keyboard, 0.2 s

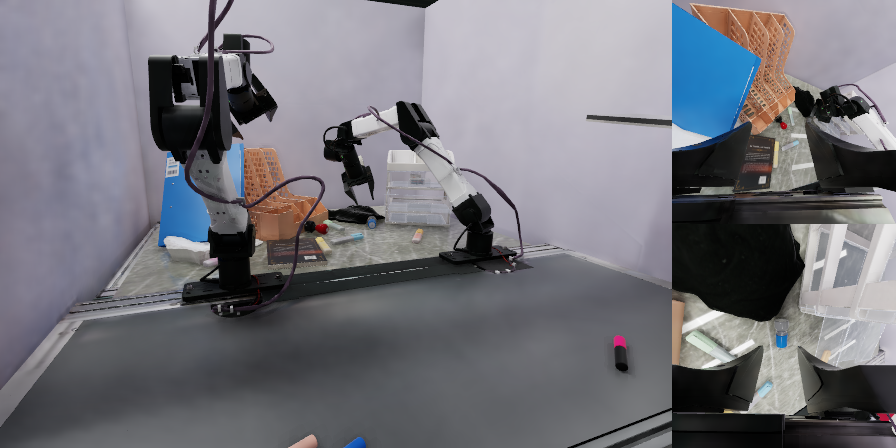R 101 201 1194, 34 82 46, 94 -34 -8, 57. L -221 -39 937, -14 29 95, 81 -52 28, 87. Camera 307, 0 24 97, 100 0 0

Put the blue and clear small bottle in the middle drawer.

R> d4 f13 s3 x1
